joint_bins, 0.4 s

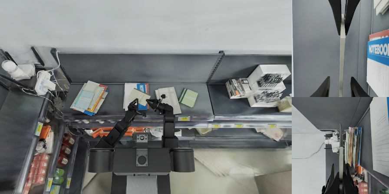R joints -16 -3 -1 -106 -87 -32 63, 457 -41 133, 47 88 0, -1 0 -100, 3. L joints 14 -15 -35 117 -67 -30 -24, 453 37 134, 94 -34 0, 0 1 -100, 29. Camera -149 4 1238, 50 -3 -87, -1 -100 3

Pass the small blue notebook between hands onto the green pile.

133 130 123 121 127 126 127 0 115 112 136 153 139 119 125 77
